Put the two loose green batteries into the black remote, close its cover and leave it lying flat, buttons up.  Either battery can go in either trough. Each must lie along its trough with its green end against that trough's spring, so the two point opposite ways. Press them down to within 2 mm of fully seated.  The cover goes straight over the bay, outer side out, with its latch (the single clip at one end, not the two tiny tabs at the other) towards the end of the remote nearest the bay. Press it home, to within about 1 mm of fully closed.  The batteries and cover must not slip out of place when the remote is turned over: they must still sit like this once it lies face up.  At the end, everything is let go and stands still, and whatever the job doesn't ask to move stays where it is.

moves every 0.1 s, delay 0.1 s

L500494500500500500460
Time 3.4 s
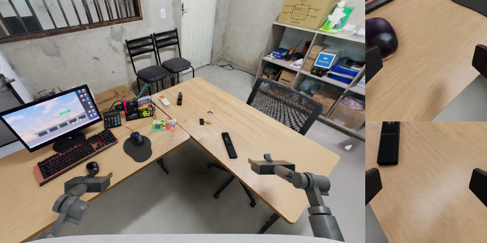C543 R600703386498568574600501502094e609661250 L390714371498567574600501502094e387664233 E500543

R504499500 L502486502500500500460
R504499500 L503484503500500500460
R502499500 L503490502500501499474
L502490502501501499491
L502486502
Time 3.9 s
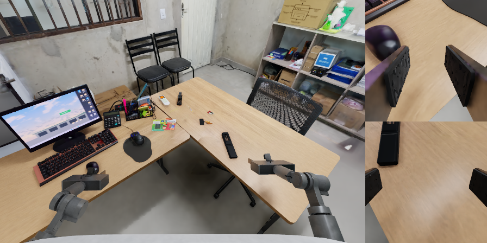C543 R600704386498568574600501502094e609661250 L389709371498567574600501502034e385663233 E500543

L503485503
L502491502500515517500
L502496502499530534500
L500498501499534537500
L500498502500534537500
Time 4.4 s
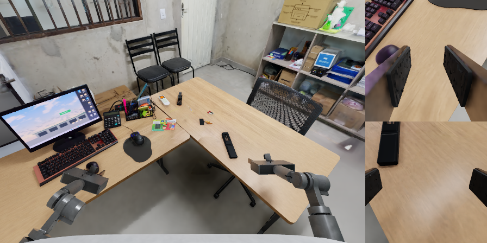C543 R600704386498568574600501502094e609661250 L390705371499567574590533472033e372660236 E500543

L500498502500534538500
L500498502499534538500
L500498502499534537500
L500497502500534537500
L499497502500534538500
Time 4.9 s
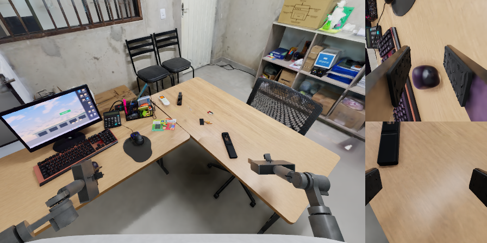C543 R600704386498568574600501502094e609661250 L391705371499567574513573433033e345648248 E500543

L499497503500533538500
L499497503500533537500
L500497503500534537500
L500497503500518520500
L500496503500503503500e502502499
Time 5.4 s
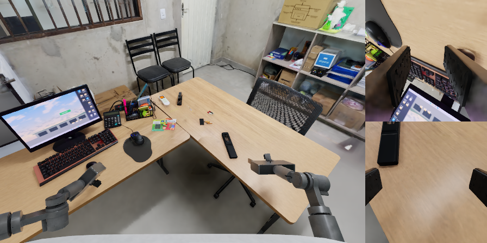C543 R600704386498568574600501502094e609661250 L391705371499567574429552452033e332633263 E500543

L501498502e504506495
hold
L502499501
L502498501
L501498501
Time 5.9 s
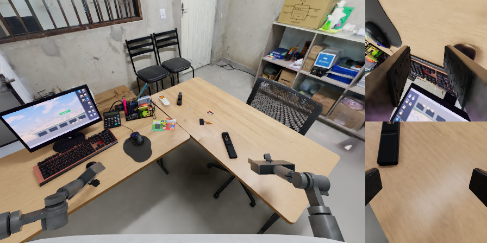C543 R600704386498568574600501502094e609661250 L390705371499567574427550453033e331633263 E500543

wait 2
B505500495
B510500490
B514501485
B518501484
B519501482
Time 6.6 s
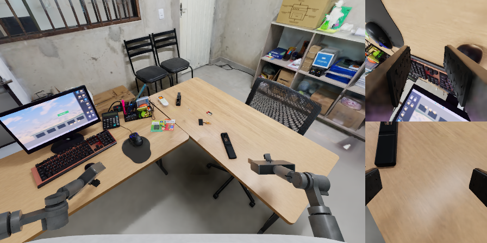C543 R604702388498568574600501502094e612660251 L393703373499567574427550454033e335632266 E500543

B519501481
B519502480
B519502480
B519502480
B519502480
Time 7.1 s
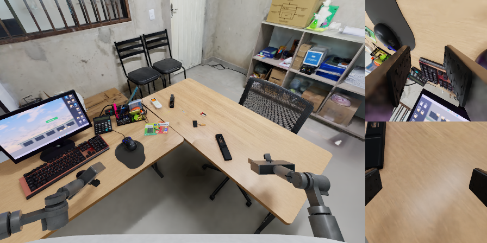C544 R608699382498568574600501501094e615656246 L397700369500567574427550454033e338629262 E500543

B519502480
B519502481
B519502481
B519502480
B519501480
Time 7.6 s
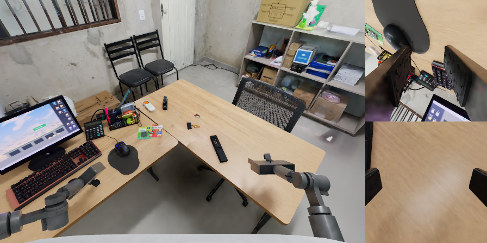C543 R603701389498568574600501502094e611659252 L393703373499567574427550453033e334631265 E500543

B519501480
B519501480
B519501480
B519501481
B519500481
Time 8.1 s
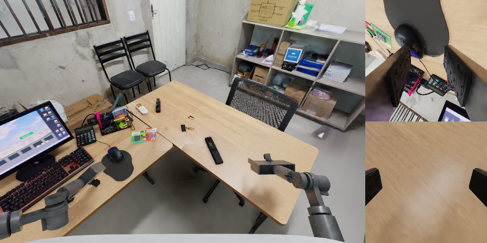C542 R607699390499568574600501500094e613657253 L397701379500567574426550455033e336629273 E500543

B519500480
B519500480
B519500480
B519501480
B519501480
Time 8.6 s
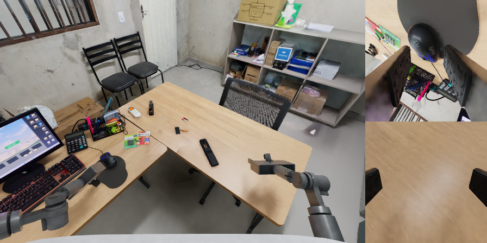C543 R603697387498568574600501502094e611655251 L393699373499567574427550453033e334628265 E500543

B519501481
B519500481
B519500481
B519500480
B519500480
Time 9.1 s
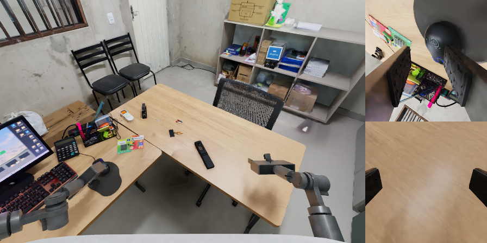C543 R604701388498568574600501501094e611658252 L394702375500567574427550454033e334631267 E500543

B519501480
B519501480
B519501480
B519500480
B519500480
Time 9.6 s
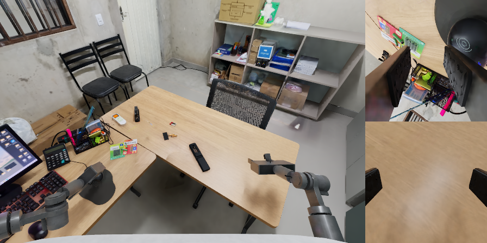C543 R599699388498568574600501501094e606657251 L389701375500567574427550454033e329629267 E500543

B519500481
B519501481
B519501480
B519501480
B519501480
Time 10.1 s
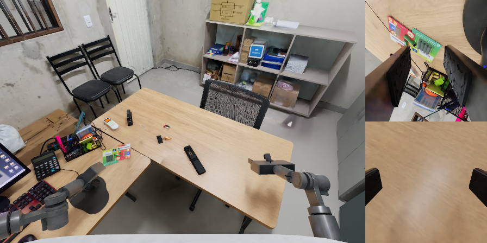C543 R607702388498568574600501502094e615660252 L396703373499567574427550453033e338632265 E500543

B519500480
B519500480
B519500480
B519501480
B519501481
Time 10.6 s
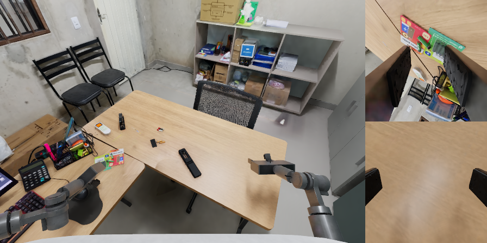C543 R606701389498568574600501502094e614659253 L396702375499567574427550453033e337631267 E500543

B519501481
B519501481
B519501480
B520501480
B520501480
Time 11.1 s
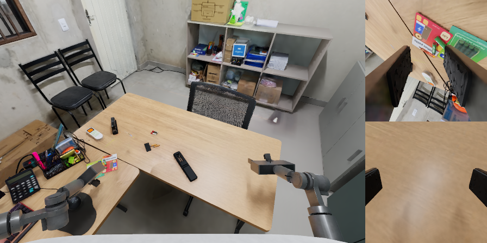C543 R602699391498568574600501502094e609656255 L391700377499567574427550454033e332629270 E500543

B520500480
B519500480
B519500480
B519501480
B519501481
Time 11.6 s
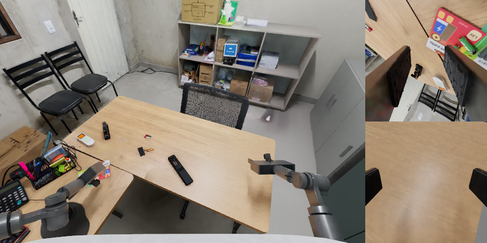C543 R604701389498568574600501502094e612659252 L394702374499567574427550454033e335631267 E500543

B519501481
B519501481
B519501480
B519501480
B519501480
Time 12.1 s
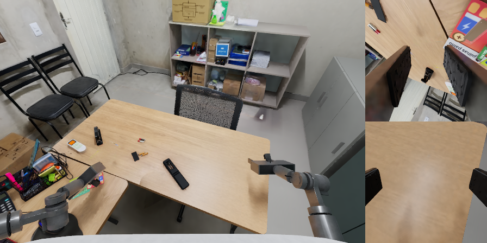C542 R603700390498568574600501502094e610658254 L392701375499567574427550453033e334630268 E500543

B519501480
B519501480
B519501480
B519501480
B519501481
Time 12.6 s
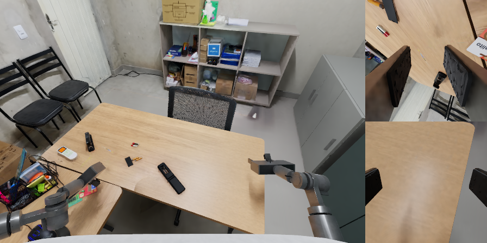C542 R603698389498568574600501502094e611655253 L393699375499567574427550454033e334628267 E500543

B520501481
B520501480
B520501480
B519501480
B519501480
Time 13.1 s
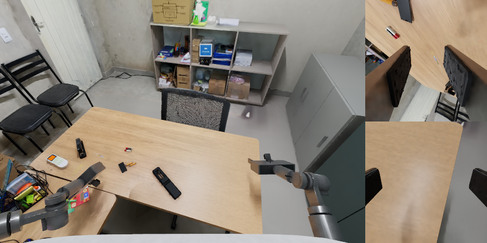C542 R602698387498568574600501502094e609656251 L392700374499567574427550454033e332628266 E500543

B519501480
B519501481
B519501480
B519501480
B519501480
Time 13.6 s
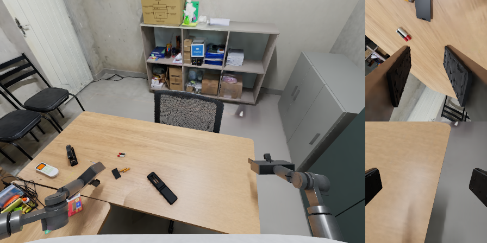C543 R603701389498568574600501502094e611658252 L393702374499567574427550454033e334631267 E500543

B519501480
B519501480
B519501481
B519501481
B519501481
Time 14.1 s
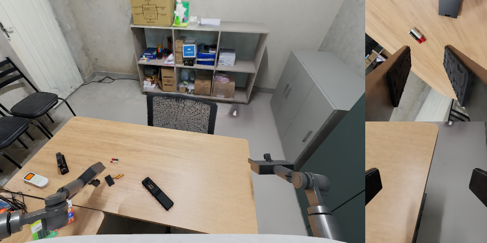C543 R607699385498568574600501502094e614656248 L396700371499567574427550454033e337629263 E500543

B514501486
B510501491
B505501494
hold
hold
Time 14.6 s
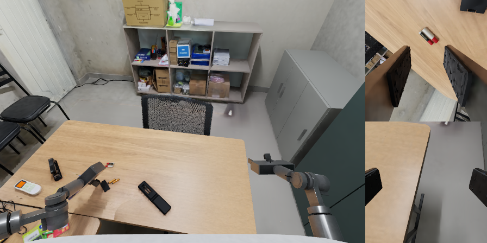C542 R603700391497568574600501503094e612658254 L393702375499567574427550453033e335630266 E500543

hold
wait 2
L497501500e501501499
L490505500498498502500e500500499
L480510499496497504500e500499501
L470514498494496505500e498497500
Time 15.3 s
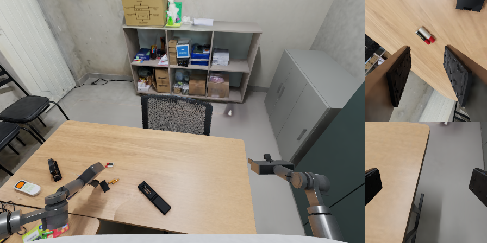C542 R603700391497568574600501503094e612658254 L390703374496569573427548451033e335630266 E500543

L461517495491494506500e497497501
L454519492489493506500e497496501
L449521488488493506500e496495500
L446522483486493506500e495495500
L446522477484492506500e496495501
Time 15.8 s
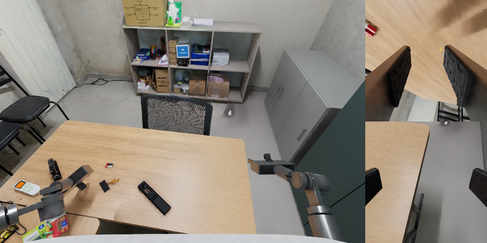C542 R603700391497568574600501503094e612658254 L367714369481580556429528435033e333629266 E500543

L448520472482492504500e496494501
L451518467481492502500e495494500
L456516462481492499500e494494500
L464514459481493497500e494493499
L473511458481494494500e495494500
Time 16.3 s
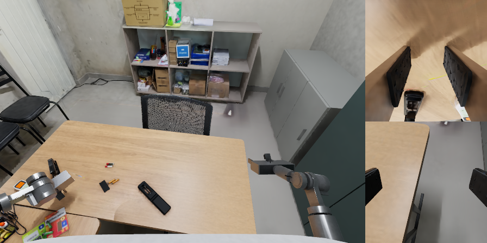C542 R603700391497568574600501503094e612658254 L340724352472593522438500422033e331626267 E500543

L482506459482495491500e495493501
L489504458482495489500e495494500
L500500500500500500500 B500500500
L500500500500500500500
L500501494497499497500
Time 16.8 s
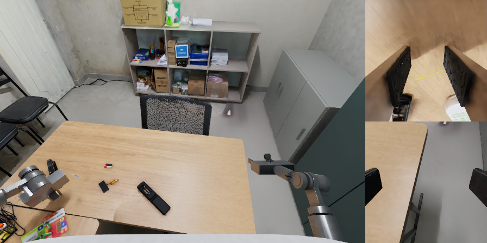C542 R603700391497568573600501503094e612658254 L338724349477596514440497420033e330625267 E500543

hold
hold
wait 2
L501494500498500497500
L501488499496500494500
L501486500496499494500
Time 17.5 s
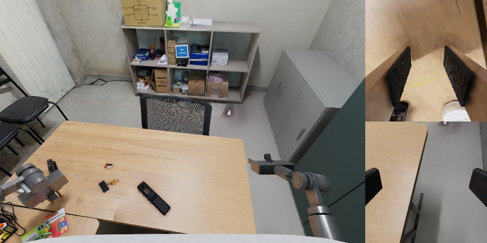C542 R603700391497568573600501503094e612658254 L339723347481598510440497420033e329623268 E500543

L501488500497499495500
L502490496496500494500
L503490492495500492500
L503490491495500491500
L501494494496500495500
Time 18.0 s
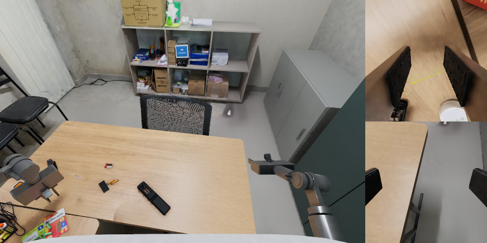C542 R603700391497568573600501503094e612658254 L340717345494600502440498420033e326617270 E500543

L502498493497499496500
L504499488496499495500
L504500486496500494500
L504500487496500494500
L503500489496500495500
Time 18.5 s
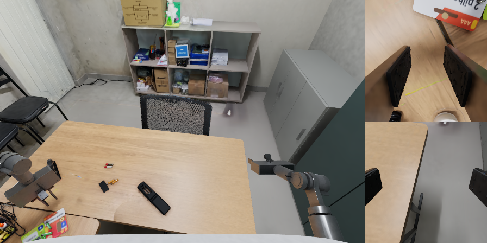C542 R603700391497568573600501503094e612658254 L341716339504600495440499420033e324615270 E500543

L503500489497500495500
L504500487496499495500
L504500486496500494500
L504500487496500494500
L503500489496499496500
